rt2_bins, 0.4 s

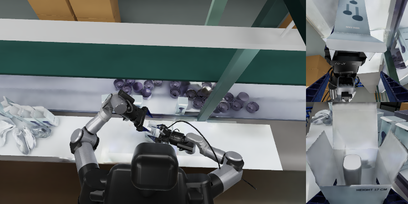R 370 2 144, 33 91 -25, 94 -35 0, 68. L 377 9 261, -8 -57 -82, 98 -17 2, 89. Camera -16 -16 1304, 47 1 -89, 4 -100 1

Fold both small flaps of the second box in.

0 128 128 120 128 128 127 96 124 128 121 135 129 106 8
